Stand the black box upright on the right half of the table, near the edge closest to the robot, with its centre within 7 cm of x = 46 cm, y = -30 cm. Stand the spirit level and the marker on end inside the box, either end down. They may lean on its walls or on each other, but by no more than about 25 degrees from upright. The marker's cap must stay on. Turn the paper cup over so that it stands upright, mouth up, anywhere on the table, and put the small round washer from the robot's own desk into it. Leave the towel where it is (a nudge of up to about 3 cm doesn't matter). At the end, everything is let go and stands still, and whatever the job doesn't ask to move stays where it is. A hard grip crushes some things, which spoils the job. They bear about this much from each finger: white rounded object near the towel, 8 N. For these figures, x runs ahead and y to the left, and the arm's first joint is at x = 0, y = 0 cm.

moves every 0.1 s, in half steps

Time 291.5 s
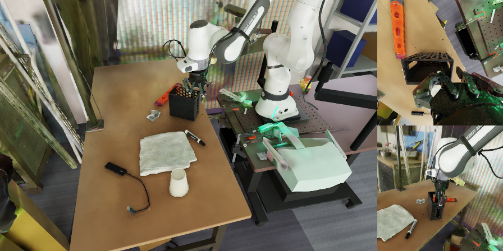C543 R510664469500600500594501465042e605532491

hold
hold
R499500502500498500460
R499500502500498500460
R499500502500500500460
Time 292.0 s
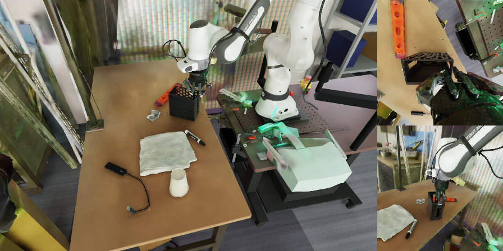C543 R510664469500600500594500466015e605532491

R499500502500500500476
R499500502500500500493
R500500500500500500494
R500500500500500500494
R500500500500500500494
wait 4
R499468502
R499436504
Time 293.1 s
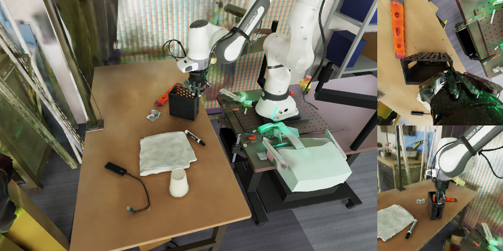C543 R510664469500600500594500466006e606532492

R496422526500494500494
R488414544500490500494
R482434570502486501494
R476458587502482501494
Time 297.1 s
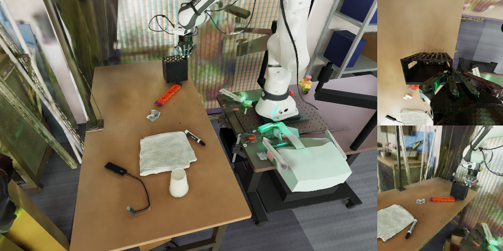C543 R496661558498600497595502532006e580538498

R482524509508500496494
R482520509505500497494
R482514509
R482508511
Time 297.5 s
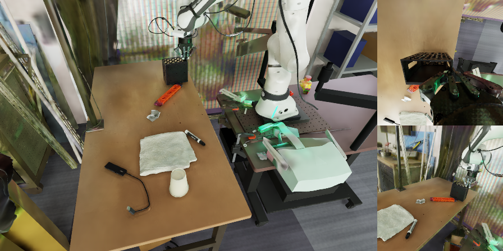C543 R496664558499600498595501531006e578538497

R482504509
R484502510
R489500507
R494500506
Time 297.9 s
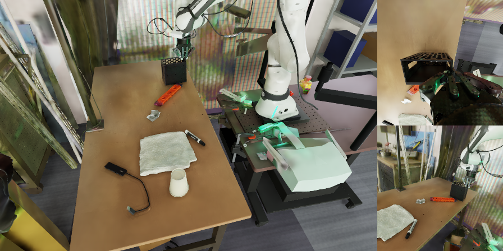C543 R494664559500600500595501532006e575539497

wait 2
R503498497
R503498497
R503498497
R503498497
R503498497
R503498497
R503498497
R503498497
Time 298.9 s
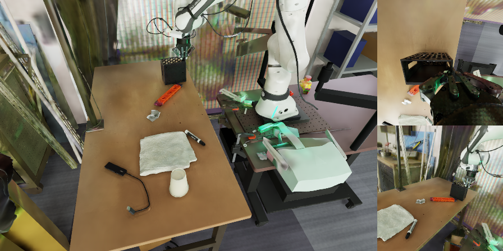C543 R493664560500600500595500532006e575539497

R503498497500500500532
R503498497500500500532
R503498497500500500531
R503498497500500500518
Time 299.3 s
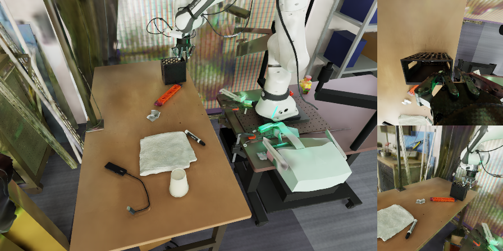C543 R493664560500600500595500532035e575539497

R503498497500500500505
R503498497
R503498497
R503498497
R503500497
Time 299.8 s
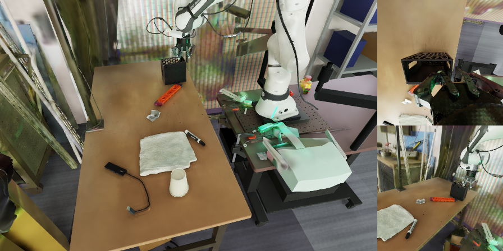C543 R493664560499600500595501532038e575539497

R503500497
R503502497
R503502497
R503470497
R503438499
R506422481502498501500
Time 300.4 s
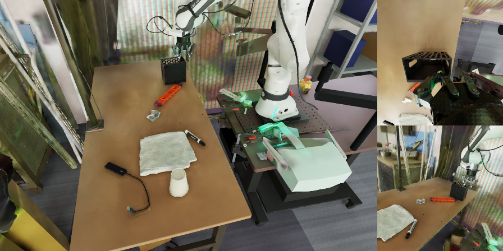C543 R494661559500600500595500532038e578538497

R505418464505496504500
R509446440506494506500
R515480419508492507500
R522508406510492507500
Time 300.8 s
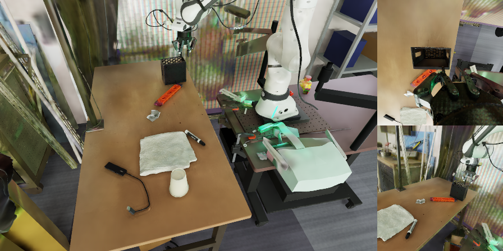C543 R495652552499600504594499534038e589535498

R520520404512492510500
R518522405511492512500
R517518407511492512500
R516514409511490512500
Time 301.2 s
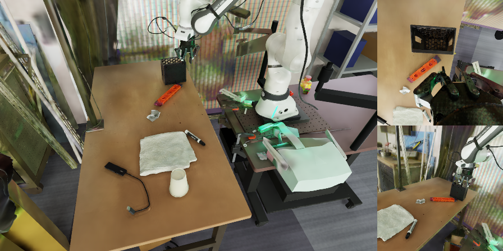C543 R498655538496599510593500537038e599533498

R515514408510490514500
R515514408510490514500
R516514409510492514500
R516514409509492511500
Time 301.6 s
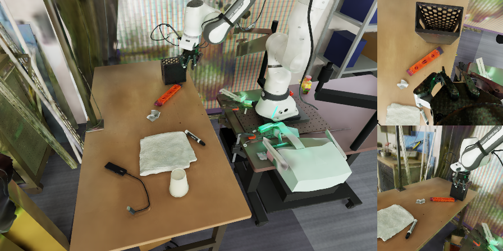C543 R501657524491598517591501541038e606532498

R516514409509492511500
R516514411509492511500
R516516411509492511500
R516516411510492509500
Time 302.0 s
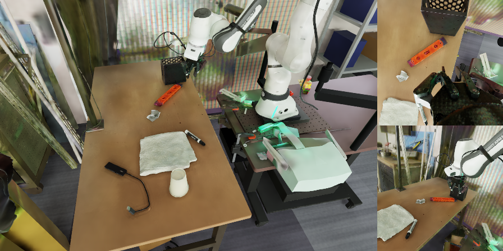C543 R503659512487597521590502544038e610532496

R515516413510492509500
R515514413510490509500
R516514411510490509500
R516516409510490509500
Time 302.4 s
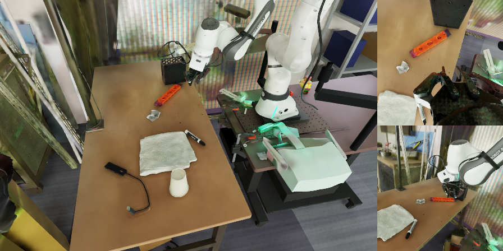C543 R506662497482594528588502548038e611532493

R515516406508490509500
R515516406508492509500
R515516408508492509500
R516516409510492509500
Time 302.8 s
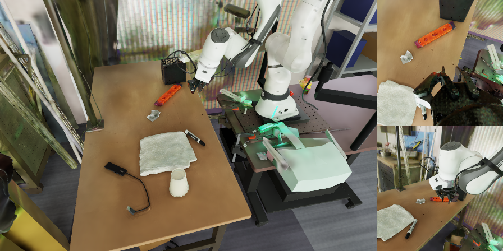C543 R509663483476592532586505552038e612532491

R516520409510490507500
R518522411511492506500
R516524411511492504500
R514528410512492502500
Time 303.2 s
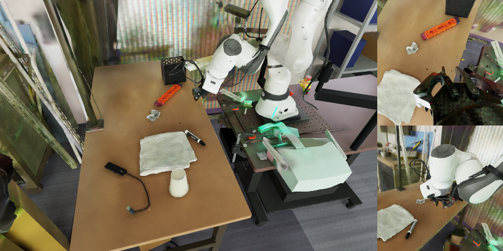C543 R512664470470588536583506555038e612532488

R511530407512492502500
R506530403514492502500
R502530400514492502500
R501532398514492502500
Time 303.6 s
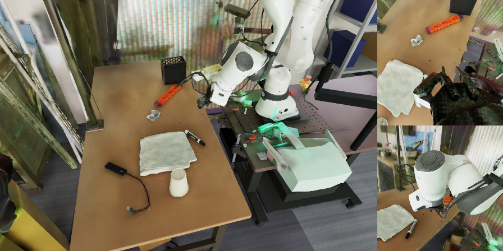C543 R516666457465585540581506559038e608532484

R502534396512492502500
R502536394512492502500
R502536394513492500500
R505536392515494500500
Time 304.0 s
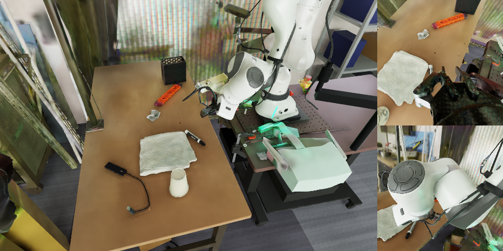C543 R518668446460581543578506562038e603532479

R505538392515494500500
R507540391512492502500
R508542389512492502500
R509542394513494500500
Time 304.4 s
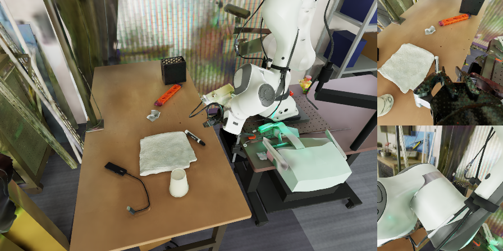C543 R520669431455576547575505566038e595535471

R509542400513494500500
R505540418511496499500
R504540428509496499500
R504536440508498496500
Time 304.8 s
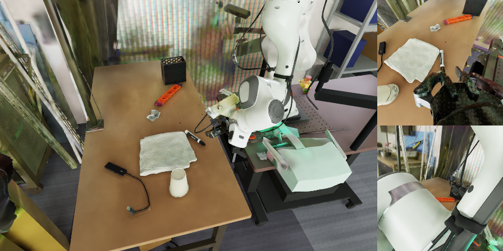C543 R522671420452573549574503568038e588538464

R504534447508498496500
R505532451507498498500
R505530458505498497500
R506532462505498497500
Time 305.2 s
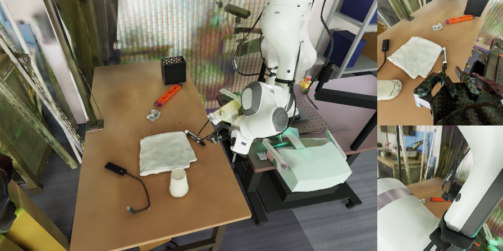C543 R522672415451571550573503568038e586540461

R505530466506498495500
R505530466506498495500
R505530466506498495500
R506532468506498495500
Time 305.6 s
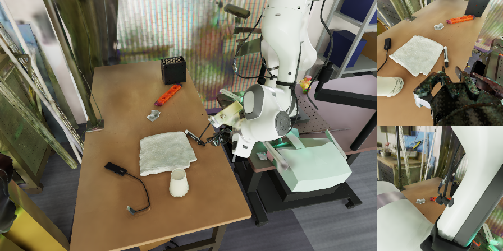C543 R522672413450571550573502569038e585541459

R506532475
R504530480
R503528484
R502528486
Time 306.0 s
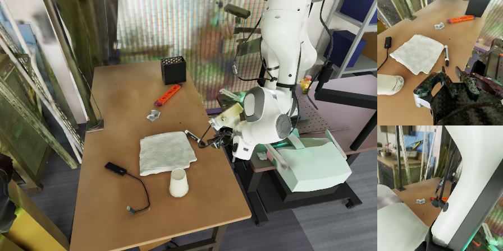C543 R523673411450570551572502569038e583542458

R502526486
R503520490
R502512494
hold
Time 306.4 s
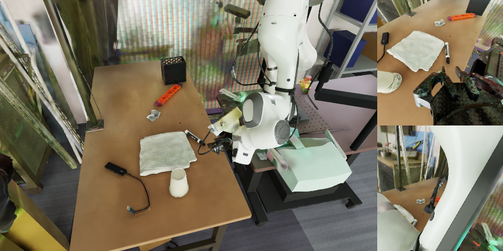C543 R523677410451571552572499569038e581544455

R499496502
R499492504
R499492504
R499494504
R499494504
R499494504
R501494504
R501494504
R501494504
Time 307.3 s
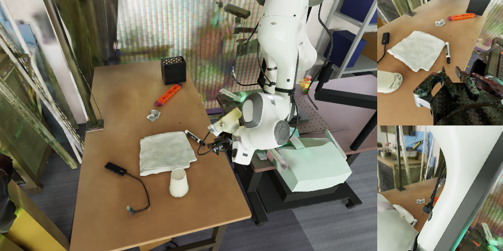C543 R523676409451570551572499569038e580544455

R501496504
R503498505
R505500506
R505502506
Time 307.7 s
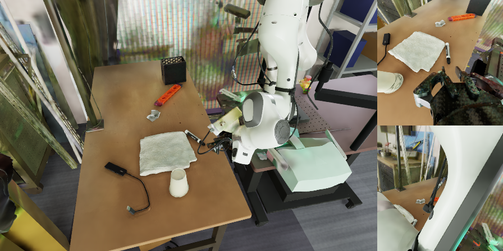C543 R523676409451570551572500569038e581544455

R503502505
hold
hold
hold
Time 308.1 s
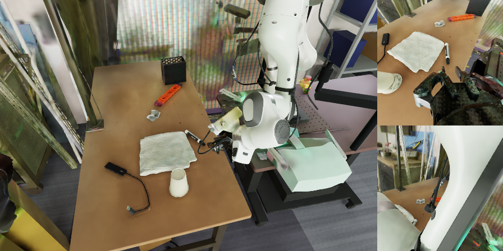C543 R523676410451570552572499569038e581544455

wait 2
R489516513
R478530531
R468542540
R466550542
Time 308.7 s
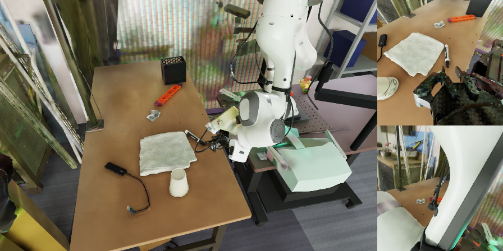C543 R520678414450569552572499569038e580544456

R473546533
R478546524
R480546517
R482544511
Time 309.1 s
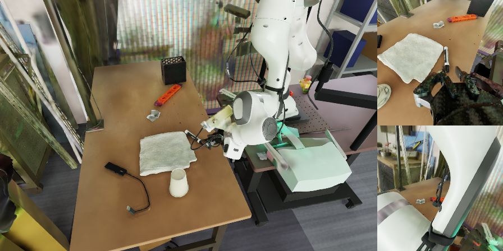C543 R517681420450569552572499570038e579544457

R483544507
R487538502
R487536502
R487536502
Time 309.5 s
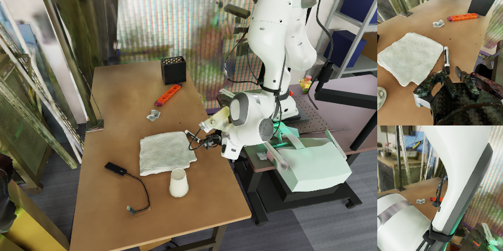C543 R515684421450569552572499570038e577545456

R487536502
R486538504
R489536503
R490534499
